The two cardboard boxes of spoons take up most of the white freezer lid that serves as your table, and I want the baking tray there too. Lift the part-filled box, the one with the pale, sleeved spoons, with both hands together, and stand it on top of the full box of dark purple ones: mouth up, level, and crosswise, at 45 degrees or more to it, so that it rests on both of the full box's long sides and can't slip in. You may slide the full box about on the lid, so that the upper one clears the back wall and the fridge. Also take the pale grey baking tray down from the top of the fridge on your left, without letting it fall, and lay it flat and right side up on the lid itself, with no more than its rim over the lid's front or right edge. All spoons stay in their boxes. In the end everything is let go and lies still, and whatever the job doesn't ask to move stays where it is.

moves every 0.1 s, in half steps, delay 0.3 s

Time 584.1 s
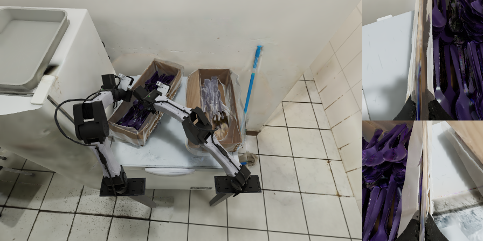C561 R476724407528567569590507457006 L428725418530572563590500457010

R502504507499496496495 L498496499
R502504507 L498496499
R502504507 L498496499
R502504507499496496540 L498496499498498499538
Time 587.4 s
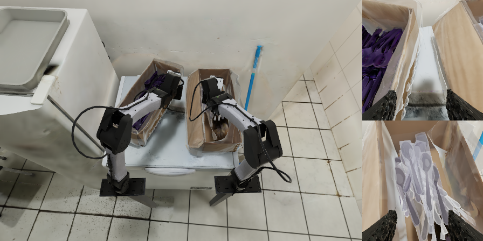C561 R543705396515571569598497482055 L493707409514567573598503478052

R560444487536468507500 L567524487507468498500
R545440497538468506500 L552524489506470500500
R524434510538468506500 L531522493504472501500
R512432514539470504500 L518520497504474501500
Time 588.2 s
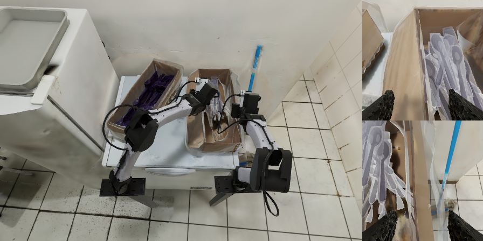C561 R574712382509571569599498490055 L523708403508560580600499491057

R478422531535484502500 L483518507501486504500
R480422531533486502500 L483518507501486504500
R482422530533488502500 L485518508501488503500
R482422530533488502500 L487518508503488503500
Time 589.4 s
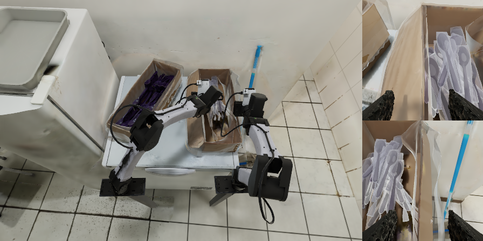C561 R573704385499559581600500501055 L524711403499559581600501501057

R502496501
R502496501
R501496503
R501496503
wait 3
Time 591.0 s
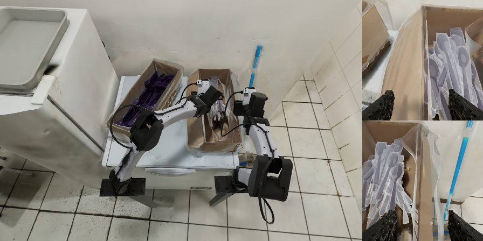C561 R573703385499558581600500501055 L524710403499558581600500501057

R500580515484500499500 L494568513477500501495
R498570512486500498495 L494558506479500500500
R495568509486500498495 L497550503482500498500
R494560506488498498495 L497544501484500497500
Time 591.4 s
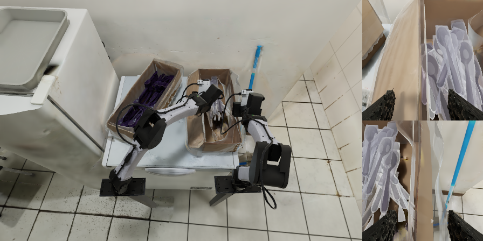C561 R574713387500565576600501500055 L525715406500563578600501500055

R492554506490498499500 L497542503486500498500
R492540504492498500500 L497534503488500498500
R493530502494498498500 L496526501490500499500
R492522500 L496522499492500498500
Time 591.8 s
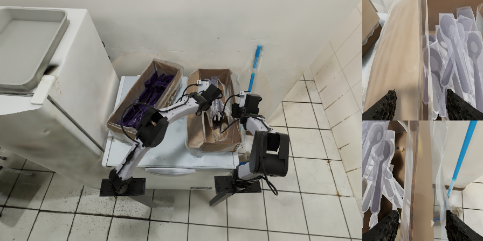C561 R574721389500570572600500499050 L525722407499568573600501500052

R492520500 L497520497492500498500
R490522497494498500500 L497520497494500498500
R491522495494498500500 L497520497494500498500
R493520496 L494518498
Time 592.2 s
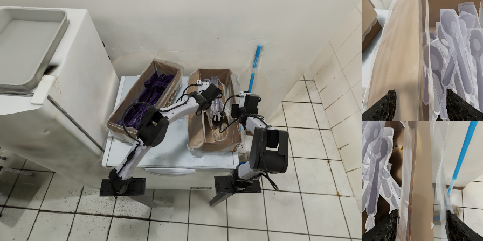C561 R574723390501570571600500499050 L525723408500570572600501499052

R497514497 L494518498
R499510496 L495516496
R499506496 L497514497
R499504496 L497514495
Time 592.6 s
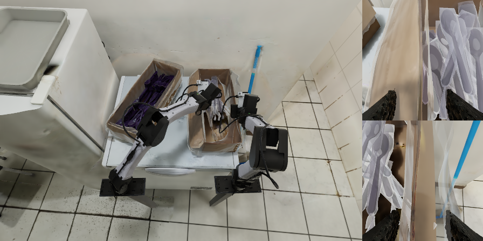C561 R574725390500571570600500500050 L525723408501571571600500499052

R499504496 L497512495
R499504496 L497508497
R499504496
R499504496
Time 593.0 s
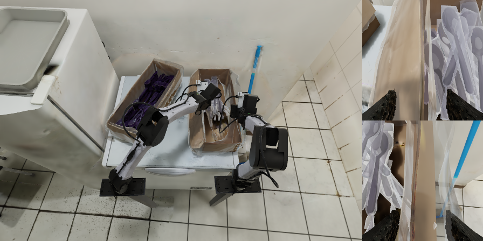C561 R574725390500572570600500500050 L525725408501571570600500500052

R499504496
R499504496 L502496501
R499504496
R499504497
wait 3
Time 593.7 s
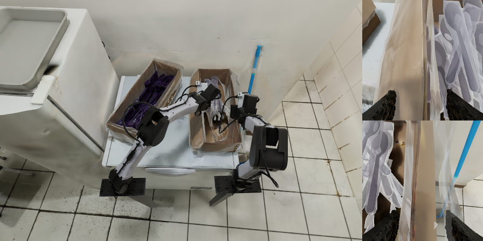C561 R574726390500572570600500500050 L524726407500572569600500500052

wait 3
R500500500500500500460 L502498501500500500460
R500500500500500500460 L502498501500500500460
R500500500500500500470 L502498501500500500468
R509500499501502498489 L495498503501498503487
R509500499501502498490 L495498503501500503488
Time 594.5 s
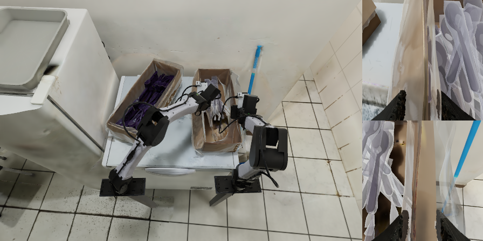C561 R573726389499572569600500501021 L525726407500572569600500499023

R509500499501502498490 L495498503501500503489
R509500499 L495498503501500503489
R509486499 L497482503
R509470497 L497468501
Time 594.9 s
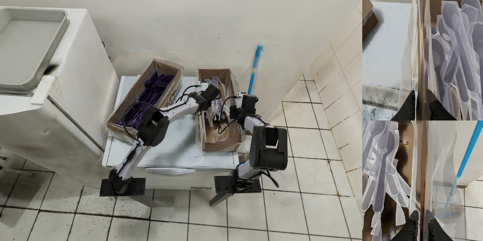C561 R572726389499572569600501501011 L525726407501572569600499499013

R513448492501508498490 L505446504501504503490
R517424484501512498490 L511422504501510503490
R521406479501516498490 L519406506502514501490
R523394480503518497490 L524394510504518499490
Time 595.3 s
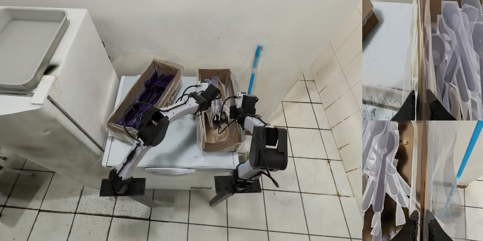C561 R572726389499572569600501501011 L525726407501572569600499499013

R519416487503514497490 L518416510504514499490
R516444490501510496490 L508444507504510499490
R511468493499506496490 L503468503503506499490
R510474495 L501476503
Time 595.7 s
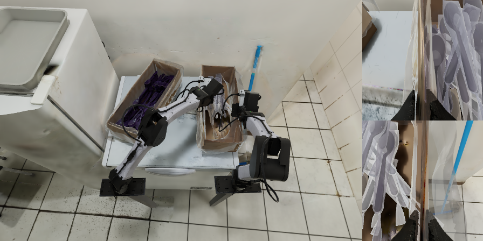C561 R573716386503572569600501494011 L528716407504573568600501494013

R511470499 L503472505505504497490
R512468502504504495490 L502468507505504497490
R510470503504502495490 L501468509505504497490
R509472505505502497490 L499468510506502500490
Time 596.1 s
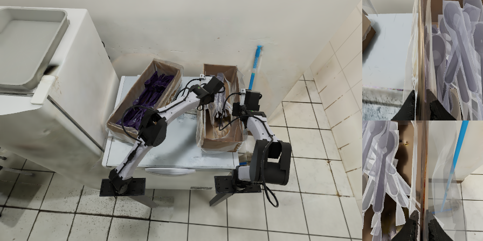C561 R574715385504573568600502493011 L529715407505574567600501492012

R506474508507500498490 L497468510508502500490
R506478508507500498490 L495472509508500502490
R504482508506500500490 L493476508506500502490
R504484508506500500490 L493478508506500502490
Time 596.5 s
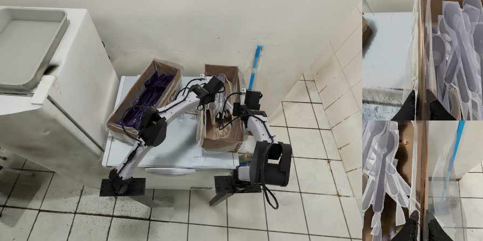C561 R574714384506574567600500491011 L530714407507574567600499491012

R502486507 L492480506
R503492505 L492486506
R503492505 L492486504
R503492505 L492486504
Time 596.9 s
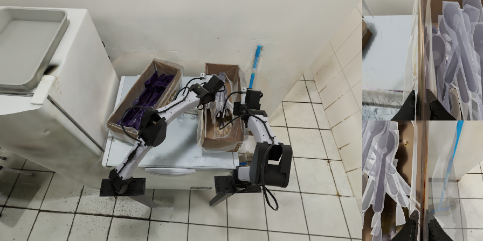C561 R575712385506574567600500491011 L530713407508573568600499490012

R498466499504502499490 L492460504503504503490
R494438492504506499490 L491434501503506503490
R476404490 L470400497
R455390490499500502490 L444386491499500504490
R430398497495492503490 L409394482494490506490
R415410503492486506490 L391404479491484508490
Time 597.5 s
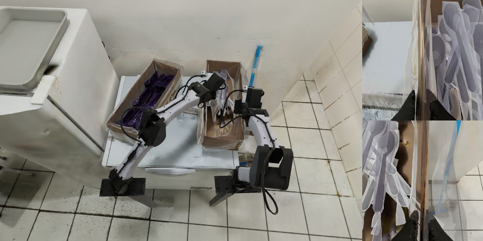C561 R575705385508571569599499489011 L531706408510571570599498488012

R403430510490480505490 L376424474489478509490
R396444518488476505490 L366438473487474508490
R386466531488470505490 L355460476487468508490
R379480538487466502490 L348474476485464508490
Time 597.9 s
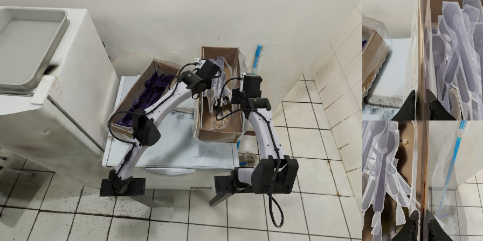C561 R566684386507568573600497493011 L521685408509568573600496492012

R372494542487464502490 L344490477486462506490
R366504546487462500490 L341498478486460504490
R361516551487460500490 L339510477486460504490
R362522553490460499490 L343514479489458503490
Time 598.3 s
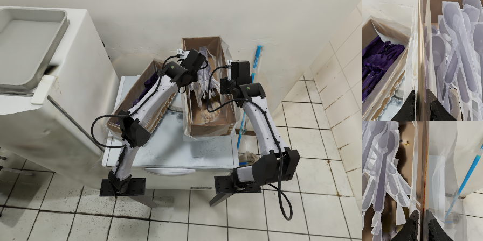C561 R549672392496568573600498508011 L501672407497568574600497506012

R361530557490460499490 L349522480489458503490
R363536558492460498490 L353528482491458501490
R364542560494460498490 L358534485492460500490
R366548561495460496490 L362538484494460500490
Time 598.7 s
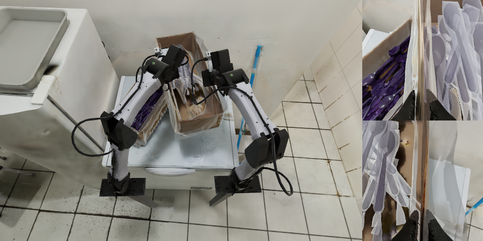C561 R527670400482570569597500526011 L478670406483569570597498524012

R372556561497462497490 L374546488494462500490
R377562558497464497490 L380552488496462499490
R399572548497470497490 L404560487496468499490
R414576540497472495490 L420564488496472499490
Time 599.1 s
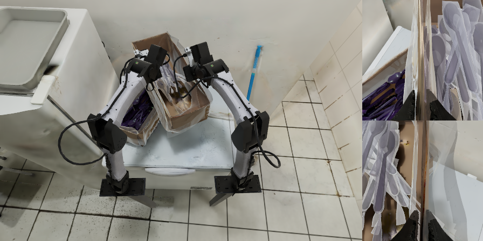C561 R506673409469571563590501544011 L456673406471570565591499542012

R441574530497480497490 L443562489496478499490
R456570526499484496490 L459558491498482499490
R471564520501488498490 L471550491500486500490
R476560516501490498490 L476546490500488500490
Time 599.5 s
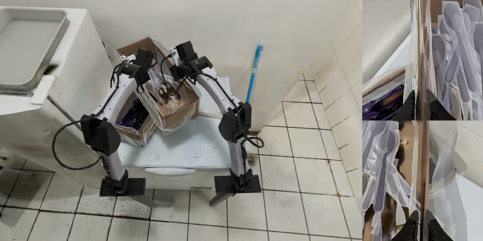C561 R492679415462572558584501554011 L443679405463571559585500553012

R482554511500492500490 L480536490497490501490
R484550510498494499490 L483530488497492501490
R487542508498494499490 L483522488495492503490
R487540507498494499490 L485520487496492501490
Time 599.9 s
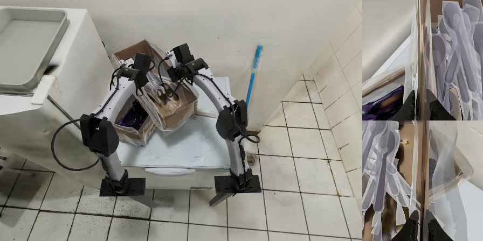C561 R488684417460572557582499558011 L440685406462571559583498556012

R487542507496494499490 L483520486495492503490
R487542507496494499490 L485520487496492501490
R487542507496494499490 L483520486495492503490
R487542507496494499490 L483520486496492501490
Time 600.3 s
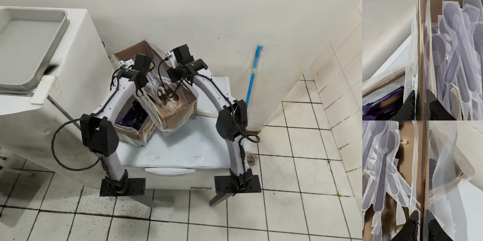C561 R488685418460572557582499558011 L439686406461571559582498557012

R486556506496492499490 L484528485496490501490
R485570508496492499490 L482534484495490503490
R483580507496490499490 L481538481496488501490
R483582507496490499490 L483538482496488501490
R486586506495490496490 L484540483496490501490
R488592505493490496490 L486544483494490500490
R490592505492492493490 L488544486494492500490
R492594504492492493490 L490544486491492501490
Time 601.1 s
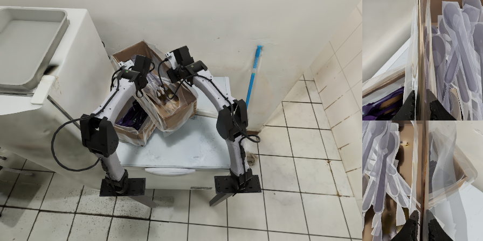C561 R487686418458570558581500559011 L439687405460570559581498558012

R492594504490494493490 L490544486491494501490
R493594502490494493490 L491544489491494501490
R493594502488494492490 L491544489491494501490
R493594502488494492490 L491544489491494501490
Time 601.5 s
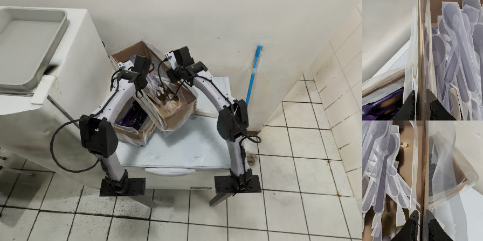C561 R486686418456568558580500560011 L438687405459570559580497559013

R493594502488494492490 L491544489491494501490
R493594502488494492490 L491544489491494501490
R487584494487494494490 L502544488492494493490
R481576486486492498490 L510544486493494487490
R478572485486492498490 L514544488494494486490
R476570482486492498490 L516544488495494484490
R478570483486492498539 L516544488495494484538
R478570483486492498539 L516544488495494484538
R478570483484492497528 L516542488495494484527
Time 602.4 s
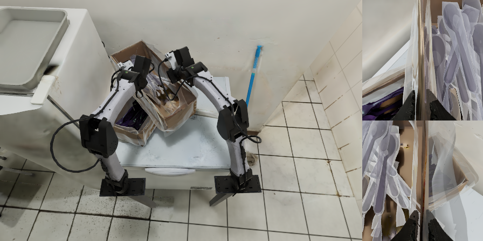C561 R486686418456568559580500560011 L438687405459570559580497560013

R478568483484494499500 L520538489497494484500
R478568483484494499500 L521534492497494484500
R480566483485494500500 L521528494498496485500
R485532487491496501500 L518512495499498489500
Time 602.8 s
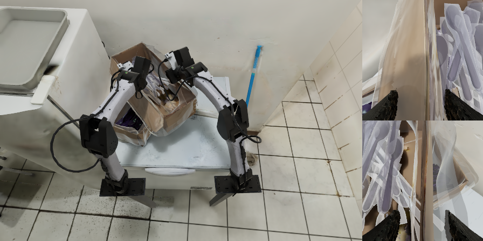C561 R486687418456568559579499561048 L437688404458570557580498560049

R490506484494496505500 L516496495500500494500
R504474468494500505500 L514472496502502501500
R516442455496502507500 L514450496503506503500
R543418430494506506500 L511418499505512510500
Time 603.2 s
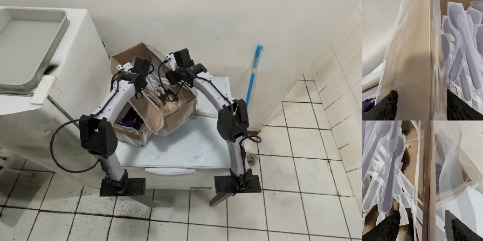C561 R485688418455568558579500562048 L437689404459571558578494563049

R563396411493512508500 L505388504508518515500
R588400400491516508500 L492372504508524521500
R606416403488518505500 L482370498505530525500
R625450413483522501500 L466374489502532528500
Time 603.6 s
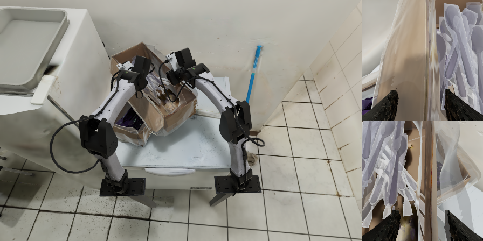C561 R488684414454568558579501561048 L439685404460570559579494561049

R635474423480522498500 L457374484499534529500
R636492425478522497500 L442378478499534531500
R634492424479522500500 L439382473499534531500
R634492426483520501500 L437388466497534530500
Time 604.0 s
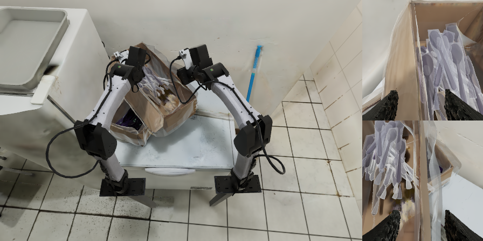C561 R503668401457566561584504555048 L438670405463565566587499550049

R632490426485518500500 L440390465499534531500
R629490427487518500500 L438392462499532531500
R626492426488516498500 L439396460499532531500
R622496423490516499500 L440398458498532533500
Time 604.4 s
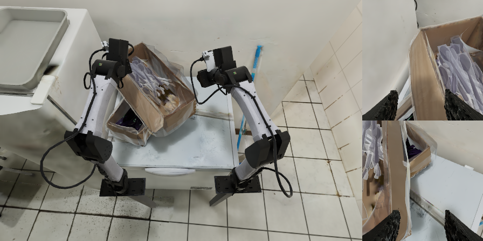C561 R526665394465570563590507542048 L427655402464562570592511538049

R620496422490514499500 L438400456500532534500
R617498421490514499500 L437406453499532535500
R612498422492514500500 L436408451499532535500
R607502418492512500500 L436412451499532537500
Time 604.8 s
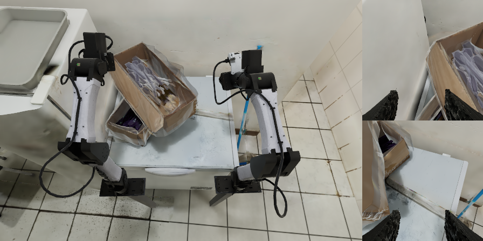C561 R546662387473570566595507531048 L417644398464559573593521528049

R603504417491512501500 L438416449499534537500
R601504416493512502500 L438424449498534539500
R597504417493510502500 L438426449500534540500
R593500418496510501500 L447434454501534538500
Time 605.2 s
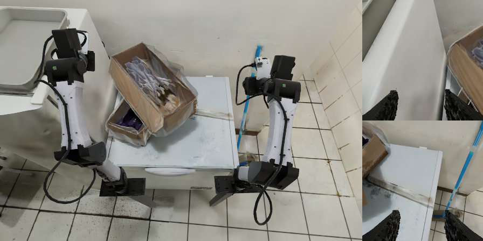C561 R572660378486571569599505515048 L402632391463554576591537518049

R588494420498508499500 L454436459501534536500
R586488424500508500500 L467442465502532534500
R588486431500510500500 L475448473501528530500
R589492437499510502500 L481464486501526525500
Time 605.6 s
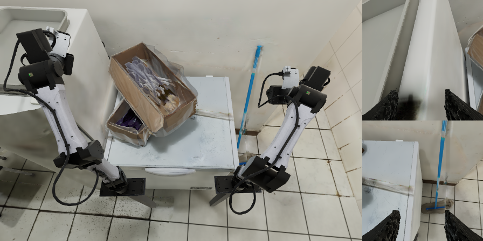C561 R595661366497572569600504500048 L388625384462551578586551508049

R586500439499510504500 L484472491500522521500
R569498448499506504500 L486484498499520516500
R553496456501504504500 L487484500500516515500
R532494470501500504500 L494484505500514513500
